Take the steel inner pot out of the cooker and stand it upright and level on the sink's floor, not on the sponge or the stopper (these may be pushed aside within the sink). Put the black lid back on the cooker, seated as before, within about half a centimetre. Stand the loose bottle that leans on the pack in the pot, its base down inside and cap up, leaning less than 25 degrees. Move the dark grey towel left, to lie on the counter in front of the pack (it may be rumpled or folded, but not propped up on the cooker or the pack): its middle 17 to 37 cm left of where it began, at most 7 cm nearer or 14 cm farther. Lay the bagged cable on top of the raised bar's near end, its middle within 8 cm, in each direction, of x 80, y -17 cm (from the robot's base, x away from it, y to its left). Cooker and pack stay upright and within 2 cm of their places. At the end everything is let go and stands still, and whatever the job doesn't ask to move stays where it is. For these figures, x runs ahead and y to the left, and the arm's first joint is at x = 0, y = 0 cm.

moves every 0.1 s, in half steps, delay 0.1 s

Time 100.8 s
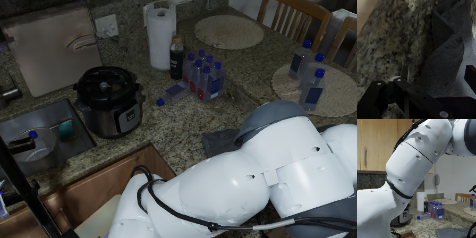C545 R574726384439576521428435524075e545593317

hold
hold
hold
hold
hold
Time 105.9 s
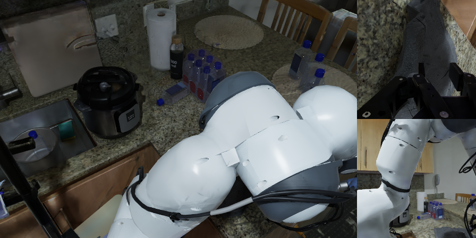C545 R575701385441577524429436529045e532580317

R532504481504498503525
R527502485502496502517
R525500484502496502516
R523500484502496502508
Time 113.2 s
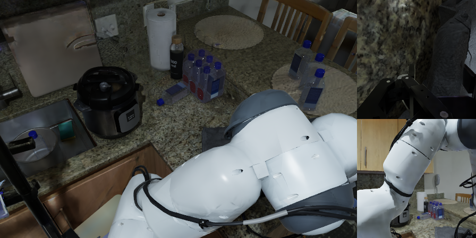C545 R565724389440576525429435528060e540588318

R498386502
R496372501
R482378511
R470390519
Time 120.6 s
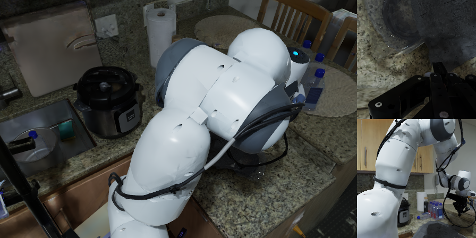C545 R572693438495597523434480572000e516574337

R500496498
R498496498
R499498496
R497498495
R497498495
R497498495
R497498495
R497498495
R497498495
R497498495
R497498495
R497498495
R497498495
R497500495
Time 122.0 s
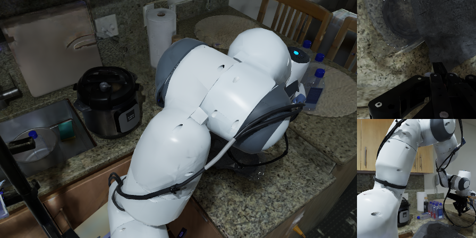C545 R573692438495597523434480572000e516574338

R498500498
hold
hold
hold
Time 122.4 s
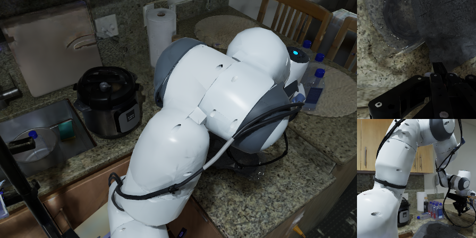C545 R572692438495597522434480572000e516573337

R490504488
R482510476500502502500
R465518455501502504500
R452524440501504506500
R443526431503504507500
R441526424503504507500
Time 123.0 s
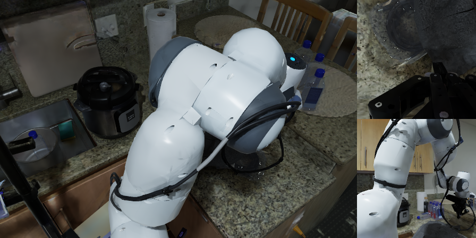C545 R568696432493598521436480574000e513572336

R441524422503504507500
R441522422503502505500
R454514441
R455518443502502502500
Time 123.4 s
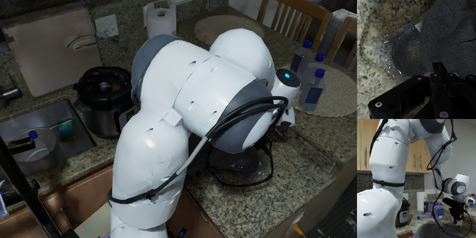C545 R559701420489597520439477575000e507568333

R453520443
R450526440503502505500
R452540442
R455550445504502503500
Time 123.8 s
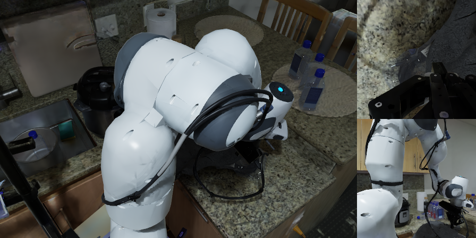C545 R551705411486597520441476577000e502566332

R468540464
R477552482
R486564497
R485570516506498499500
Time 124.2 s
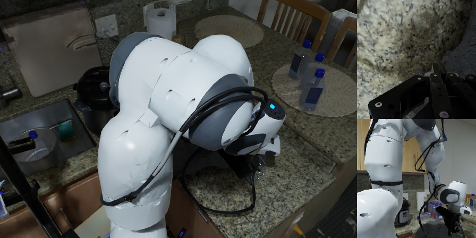C545 R546713403486597519442477578000e501566332

R481576529506496501500
R474560544506496503500
R470542555506498503500
R466524563
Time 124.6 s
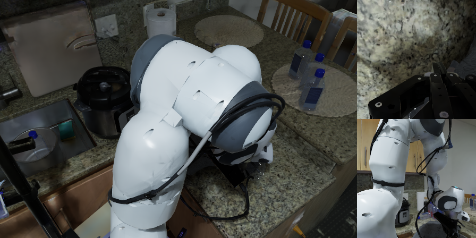C545 R543721403486597519441476577000e508569334

R467512567
R469506570
R469506570
R482506554
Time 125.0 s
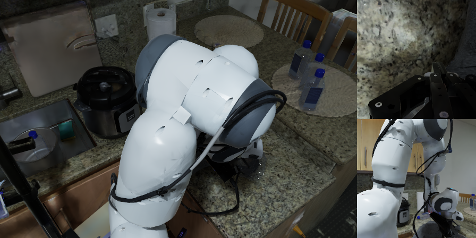C545 R536722410486597520441476577000e509570336

R484508552
R487510548
R485510550
R488510545
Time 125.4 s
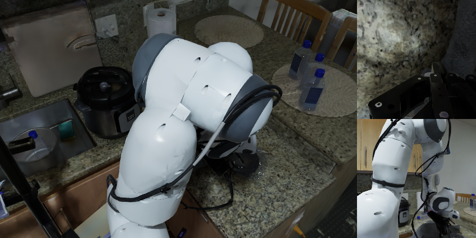C545 R533722414487597520441476577000e509570338

R490510543
R493510539
R493508539
R491508541
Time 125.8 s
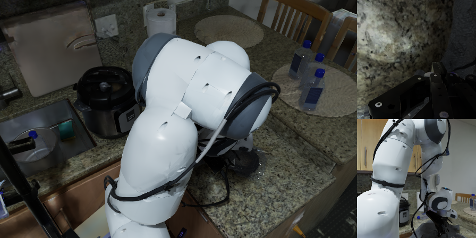C545 R530722417486597520441476577000e509571340

R493508539
R495510538
R496510536
R498510534
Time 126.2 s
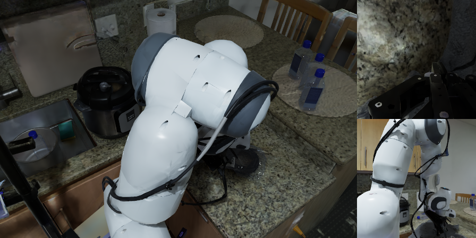C545 R529722418486597520441476577000e508571340

R501510531
R503508529
R503508527
R503508527
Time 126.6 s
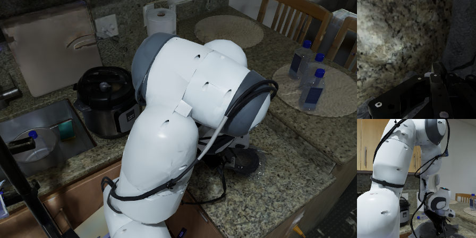C545 R528722419486597520441476577000e509571341

R503508527
R502508523
R501508516
R502506511
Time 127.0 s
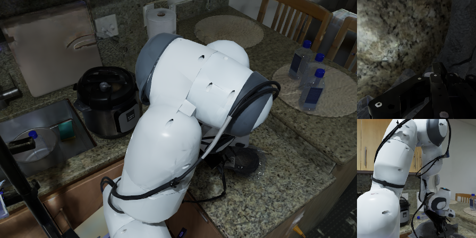C545 R528723422486597521441475577000e510572342

R501502504
hold
R500496498
R501496496
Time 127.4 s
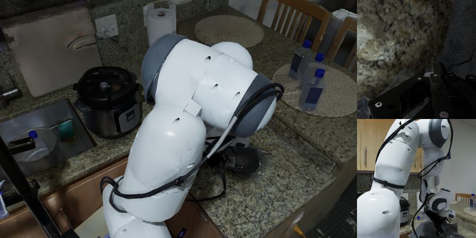C545 R529724423485597521441474577000e512573343

R501496496
R501496496
R501496496
R499496496
R499496496
R499496496
R499496496
R499496496
R499496496
R499498496
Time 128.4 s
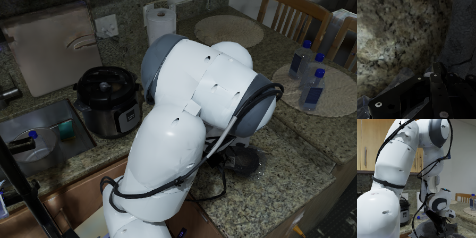C545 R529724423485597522441474577000e512573343

R499498496
hold
hold
hold
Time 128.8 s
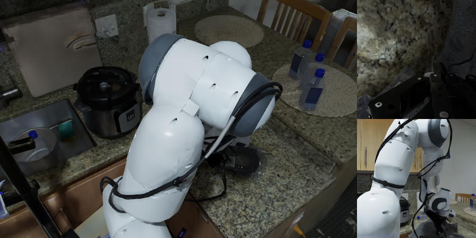C545 R529723423486597521441474577000e511573342

hold
hold
hold
hold
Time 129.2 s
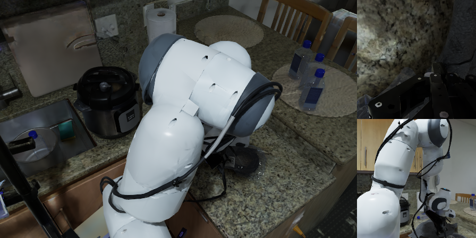C545 R529723422486597521441475577000e511573342

hold
hold
hold
hold
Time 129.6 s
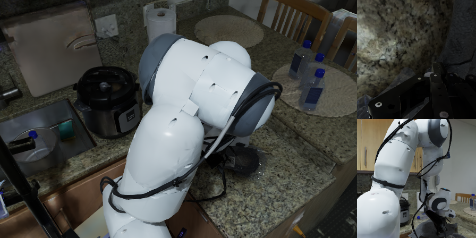C545 R529723422486597521441474577000e511573342

hold
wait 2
R503494496
R507488493
R522468482
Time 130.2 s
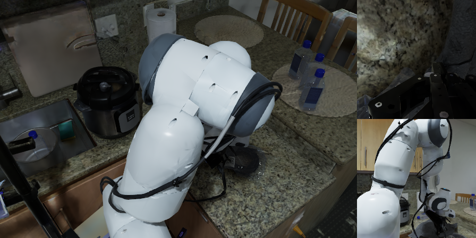C545 R529723422486597521441474577000e510572341

R536450472
R561432468497502495514
R581422468494504489510
R589424478491506482523
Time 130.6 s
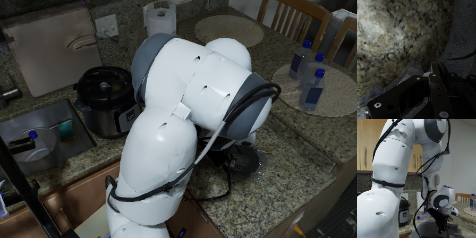C545 R534718419486597521443475578006e507570338

R594430487489508480515
R591440494487510479513
R592448498487510479520
R587454502489510482515
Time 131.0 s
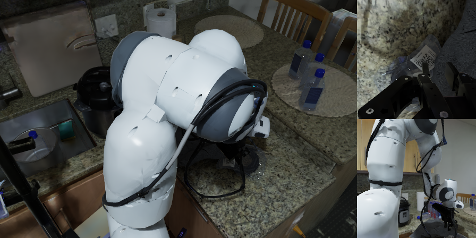C545 R547708417497599517445484582027e501567335

R579458502491510484512
R562468503492506488500
R552472503492506490510
R546476504494504491510
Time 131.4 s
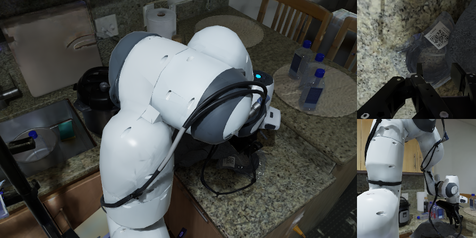C545 R557703416505599513448492585041e500566334

R542478504494504491510
R538482503493502493500
R534484502495502493500
R530486501495502495500
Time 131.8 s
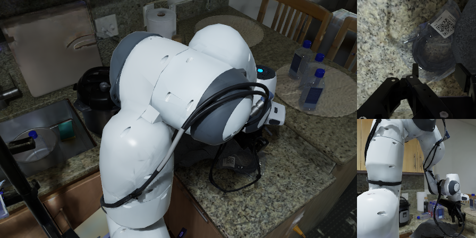C545 R562700417510599510450496587051e500566334

R530488501495502495500
R528488501495500495500
R530488503495500495500
R524492502
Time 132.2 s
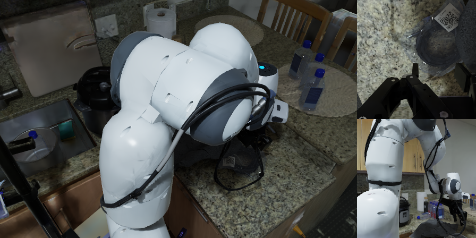C545 R565698417512599509451498587051e500566333

R518494503
R514498503
R512500502
R512500502
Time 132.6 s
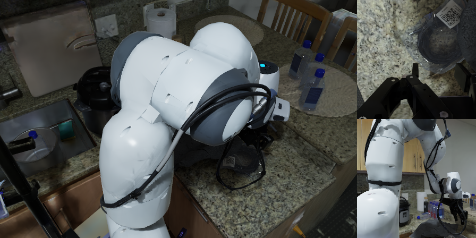C545 R566697417512599508452499588051e500566333

R512500502
R509500504
R508502503
R503504505
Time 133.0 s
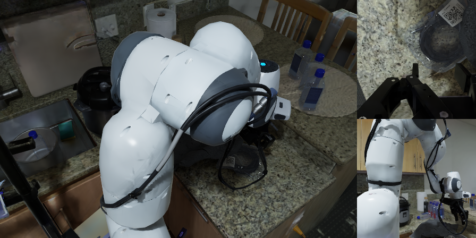C545 R567697416513599507451500587051e500566334

R501506504
R499506504
R500506502
hold
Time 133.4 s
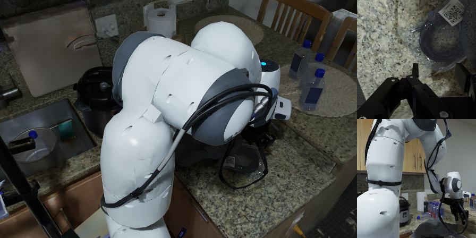C545 R567697417513599507451500587051e501567334

hold
hold
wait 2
R504506501500496498500
R506514501500490498500
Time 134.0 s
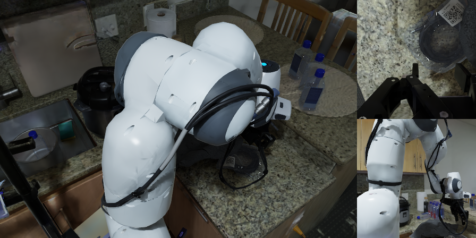C545 R567697417513599507451500587051e502567334

R512536502500478500500
R517558505502466500500
R523576506504454501500
R527588509504448501500
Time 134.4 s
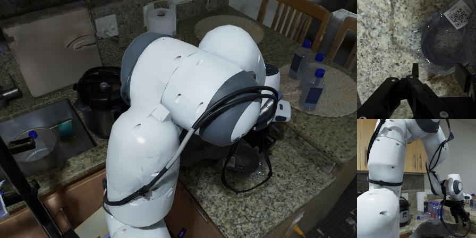C545 R568702416513599507443502582051e505568335

R529594509504450501500
R528594513504452501500
R525588517504464501500
R521578518504474501500
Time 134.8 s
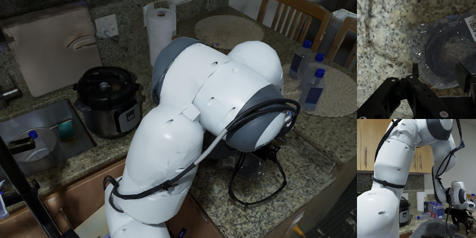C545 R571715416511599509426502567051e516574338

R517564519504480501500
R511542518504486501500
R507532518504490499500
R507526516504494499500
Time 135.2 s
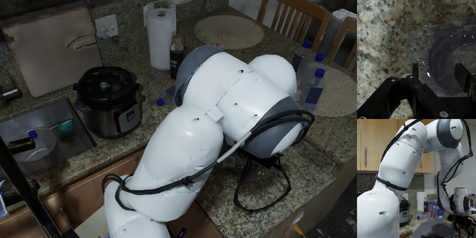C545 R573724417509599510421501561051e524580341

R506524513504494499500
R504522513
R504522511
R504516511
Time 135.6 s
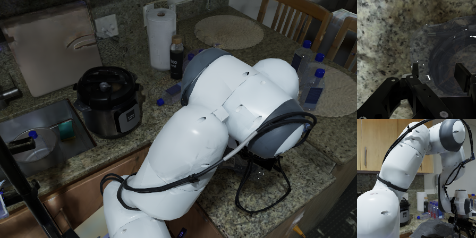C545 R573728418508599510420501559051e526582343

R504516511
R504516511
R503512509
R503508509
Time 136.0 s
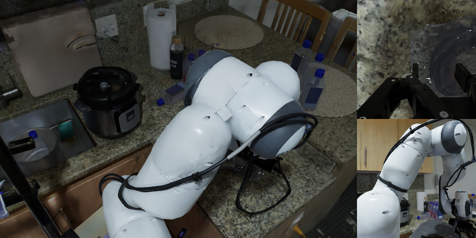C545 R574731418508599510419501559051e528584344

R503504509
R503500509
R501498508
R501498508
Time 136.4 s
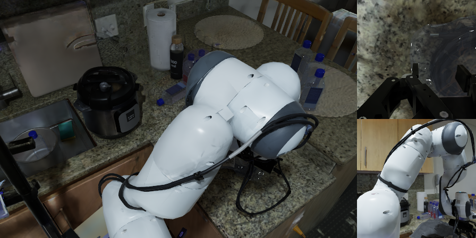C545 R574731419508599511419500558051e528584345

R499500504
hold
hold
hold
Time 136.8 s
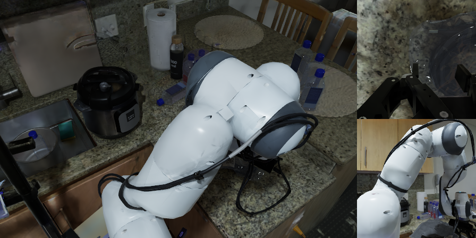C545 R574731420509599512419500558051e528584345

hold
hold
hold
R498498498500500500460
R498498498500500500460
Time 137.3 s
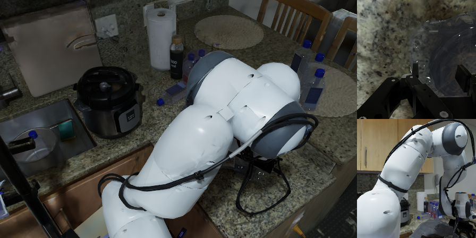C545 R574731420509599512419500558048e528585345

R498498498500500500460
R500498498500500500460
R501498496498500500469
R501498496498502500474
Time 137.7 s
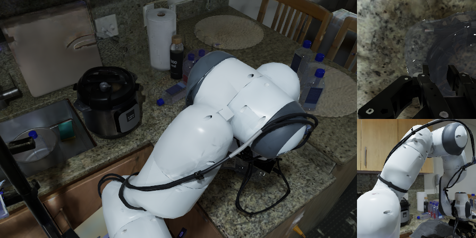C545 R574731420509599512419500558026e528585345

R501498496498502500474
R501498496498502500474
R501498496
R501498496
R501498496
R501498496
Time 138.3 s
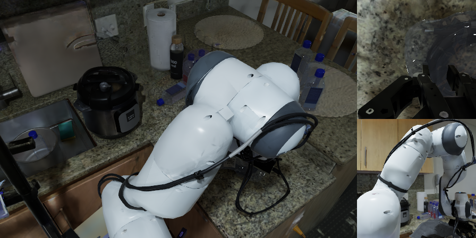C545 R574731420509599512419500559026e528585345

R503486494
R503476492
R508444489
R512416488
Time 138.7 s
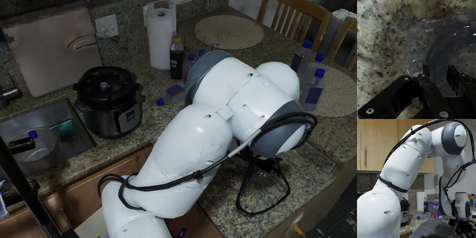C545 R575731419509599511419501559026e527584344

R516390489
R518374489
R530374493504502503490
R541380499504508503490
